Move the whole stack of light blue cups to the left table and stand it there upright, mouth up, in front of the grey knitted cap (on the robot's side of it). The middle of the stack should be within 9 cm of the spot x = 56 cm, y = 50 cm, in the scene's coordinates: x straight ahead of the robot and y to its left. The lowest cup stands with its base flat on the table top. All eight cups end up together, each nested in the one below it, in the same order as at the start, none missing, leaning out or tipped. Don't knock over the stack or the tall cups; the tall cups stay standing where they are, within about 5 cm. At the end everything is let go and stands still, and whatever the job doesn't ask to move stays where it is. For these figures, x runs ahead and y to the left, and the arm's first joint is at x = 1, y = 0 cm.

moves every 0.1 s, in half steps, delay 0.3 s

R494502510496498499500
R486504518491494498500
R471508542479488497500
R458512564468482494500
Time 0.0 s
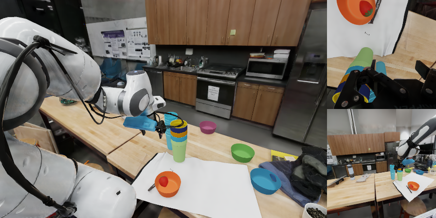C525 R480614414508598519407501536088e437508299

R467510558472486495500
R466514572468486494500
R470518578462484495500
R479514563468488496500
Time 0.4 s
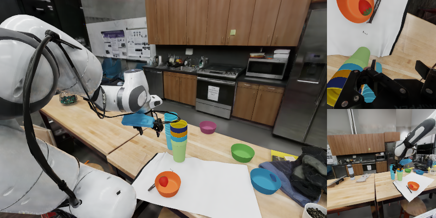C525 R475615420510599511404506528088e439506306

R479516575464486495500
R482518579459484492500
R485520588454480491500
R485522596452480491500
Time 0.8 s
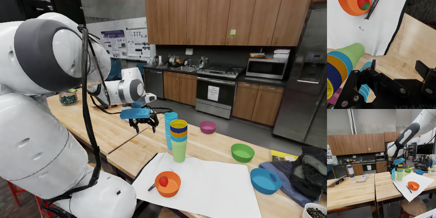C525 R470618428512599497402512519088e444505322

R492526599452480491500
R498528599451480492500
R505528596450478490500
R510528592450478490500
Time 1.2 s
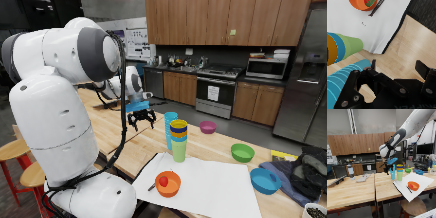C525 R468620438519596478402520503088e451508343

R515526587451476492500
R521524583451476492500
R527520576451474492500
R532518572451474492500
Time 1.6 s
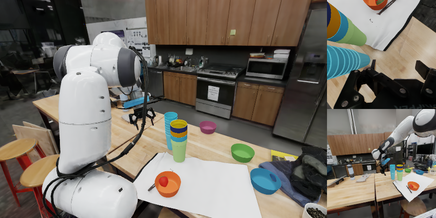C525 R468624449528587459404524486088e456520365

R538518563451476492500
R541516558451476492500
R545516549452476491500
R548514544452476491500
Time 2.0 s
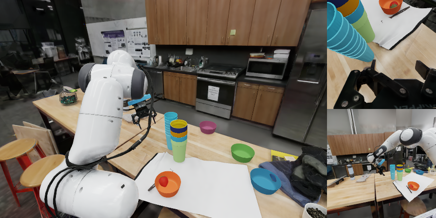C525 R472627457538573444408523467088e456537384

R549512533452476491500
R551510524452476491500
R550506512455478493500
R548504504459480492500
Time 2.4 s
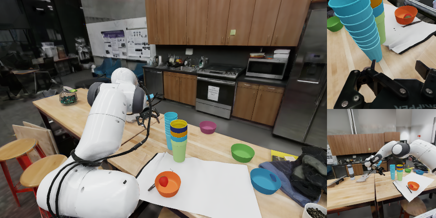C525 R479630462550556434415517450088e452556395

R539498501468484494500
R534492496474488494500
R527486493478490495500
R523480492481492497500
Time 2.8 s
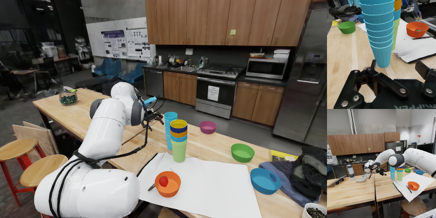C525 R487633463559540430422508438088e448571400

R523480492483492496500
R520482491484492496500
R520484489484492494500
R519484487482492494500
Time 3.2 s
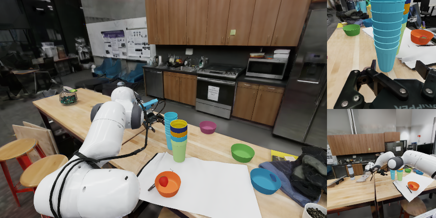C525 R490634462563534430425504434088e447575401

R516484488486492493500
R512484491488494495500
R509482494493496496500
R507480496493496498500
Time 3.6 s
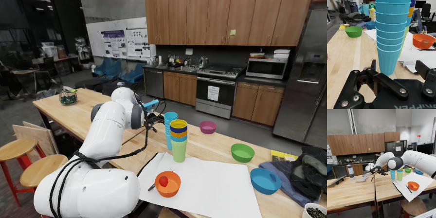C525 R492634461565529430426501432088e447575401

R505480497495496497500
R505480497495496497500
R505482495495498497500
R503484495
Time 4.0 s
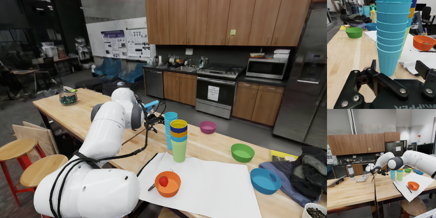C525 R493634461565528430427500432088e447575401

R501488496
R499492496
R500496498
hold
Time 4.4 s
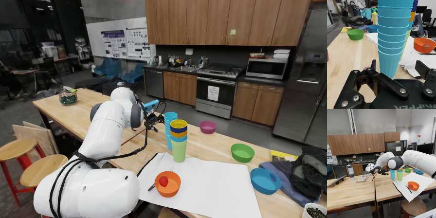C525 R493632460567526430428500431088e447574401

hold
hold
hold
R507508494
